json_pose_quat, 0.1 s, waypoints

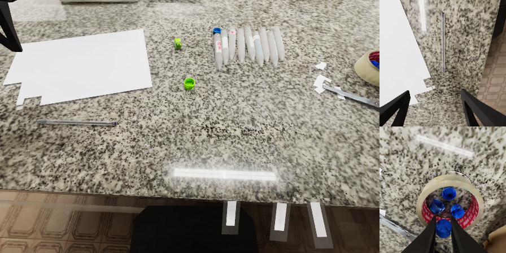R 491 -374 38, 1 0 -100, 23 -97 0, 20. L 388 265 119, 1 0 -100, -100 3 -1, 69. Base. Camera 220 27 258, 50 0 -87, 1 -100 1
{"right": {"position": [0.491, -0.374, 0.038], "rotation": [0.001, 0.993, 0.116, 0.003], "gripper": 0.020}, "left": {"position": [0.388, 0.265, 0.119], "rotation": [0.006, -0.695, 0.719, -0.003], "gripper": 0.069}, "base": [0.000, 0.000, 0.000]}

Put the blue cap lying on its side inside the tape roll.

{"right": {"position": [0.491, -0.374, 0.034], "gripper": 0.030}, "left": {"position": [0.388, 0.265, 0.120], "rotation": [0.005, -0.694, 0.720, -0.002], "gripper": 0.070}}
